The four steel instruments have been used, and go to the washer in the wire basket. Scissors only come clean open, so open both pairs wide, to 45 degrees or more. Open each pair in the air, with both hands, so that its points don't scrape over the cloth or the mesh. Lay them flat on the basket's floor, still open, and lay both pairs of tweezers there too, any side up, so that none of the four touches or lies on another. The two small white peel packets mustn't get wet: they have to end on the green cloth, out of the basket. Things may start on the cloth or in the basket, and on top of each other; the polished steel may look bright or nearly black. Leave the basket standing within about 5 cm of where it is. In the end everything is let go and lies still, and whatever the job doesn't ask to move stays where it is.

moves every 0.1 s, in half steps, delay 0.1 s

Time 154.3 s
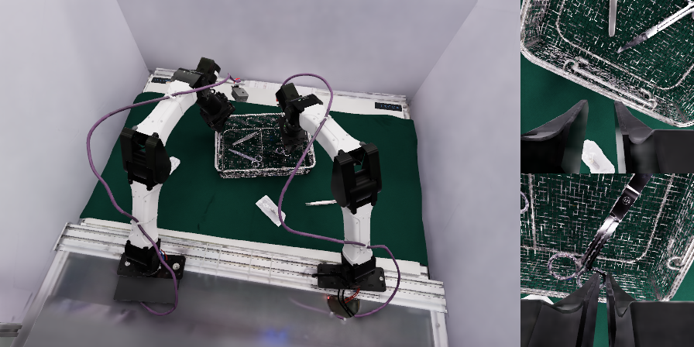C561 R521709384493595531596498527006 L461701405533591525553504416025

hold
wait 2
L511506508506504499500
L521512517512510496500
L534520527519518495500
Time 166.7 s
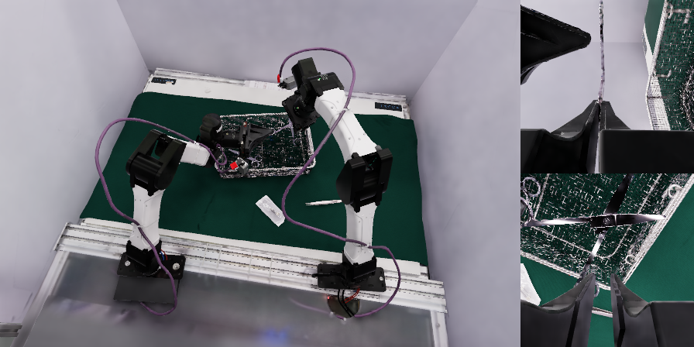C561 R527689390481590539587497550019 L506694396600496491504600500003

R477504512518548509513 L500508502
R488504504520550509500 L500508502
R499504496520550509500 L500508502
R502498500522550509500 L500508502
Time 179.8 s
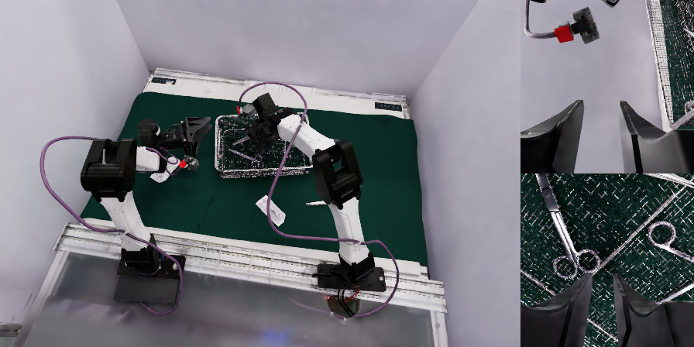C561 R498720392463586534565498576020 L455692402597496523504600500033

R498496498
hold
hold
R502496502
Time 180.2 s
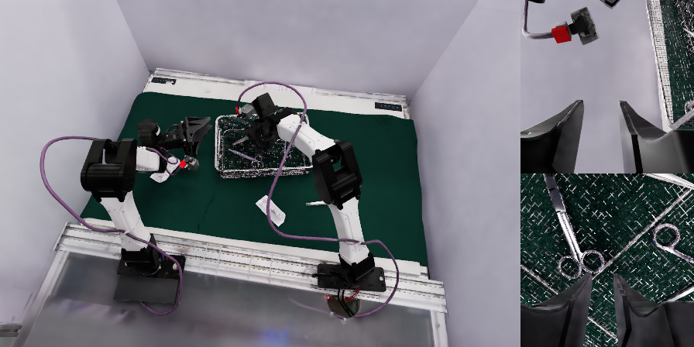C561 R498720391462586533564499577020 L455692402597496523504600500033

R500496502
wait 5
R500512500
R498526500
R498536498
R497546496
R499546496498500498500
R498542498
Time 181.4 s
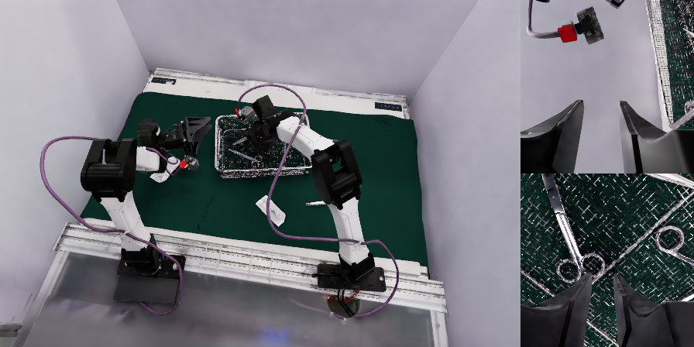C561 R497722391461586533564499577020 L455692402597496523504600500033

R500544500
R502550498
R503552495
R505554493
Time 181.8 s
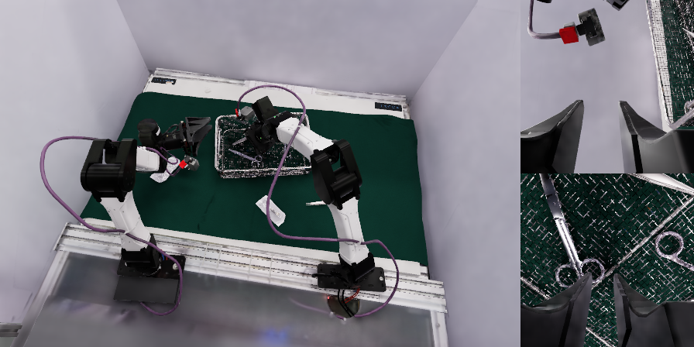C561 R497724392461585534564498577020 L455692402597496523504600500033

R503554493
R505548493
R503544493
R505540493
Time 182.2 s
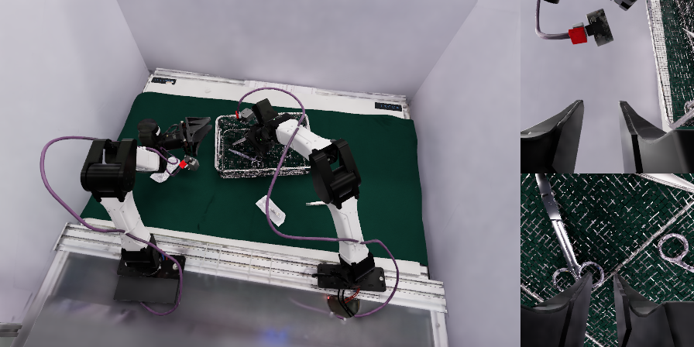C561 R497726392461585534564498577020 L455692402597496523504600500033

R505538493
R505538491
R505538491
R505534491
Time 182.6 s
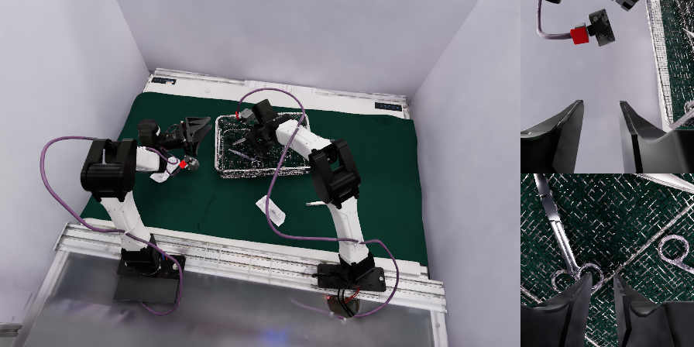C561 R497727391461586534564499577020 L455692402597496523504600500033

R503522495
R500506500
R500504500
R500504500
R500504500
R500504500
R500504500
R500504500
R500504500
R500504500
R500504500
R500504500
R500504500500500500480
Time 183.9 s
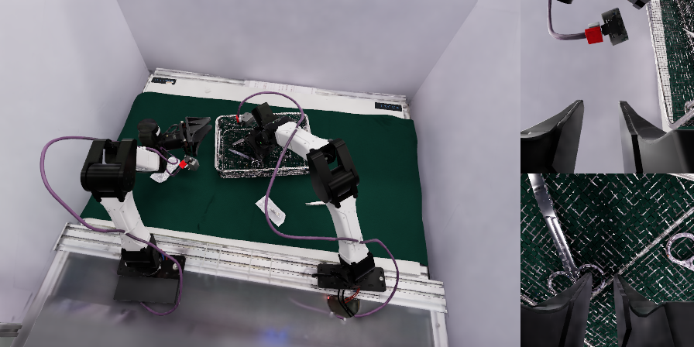C561 R497730391462587533564499577020 L455692402597496523504600500033

R500504500500500500480
R499504496498500500489
R501504494
R501504494
